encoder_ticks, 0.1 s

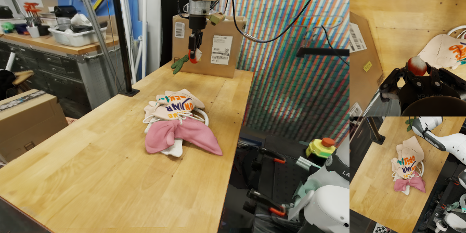R joints -9 21 -13 -90 5 113 -33, 632 -227 180, 1 1 -100, -10 100 1, 53. Camera 271 540 406, 42 -70 -57, -85 -53 2
1950,2288,1895,1019,2109,3333,1678,53

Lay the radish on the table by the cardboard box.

1929,2367,1880,1109,2122,3313,1731,13
